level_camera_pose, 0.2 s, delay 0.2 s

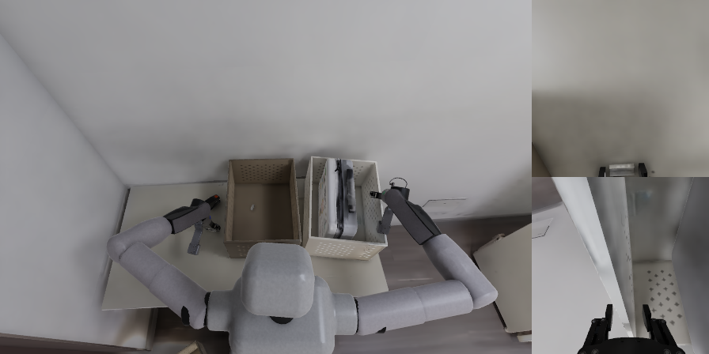R 472 1066 599, 13 83 54, -97 0 23, 39. L -268 1272 535, 4 99 14, -97 0 24, 43. Camera 1286, -1 84 55, 100 1 0
R618766400513583554403500523039 L433818384504599514403500524043

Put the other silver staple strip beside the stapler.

R618766400513583554403500523040 L433808384504599514403500524043
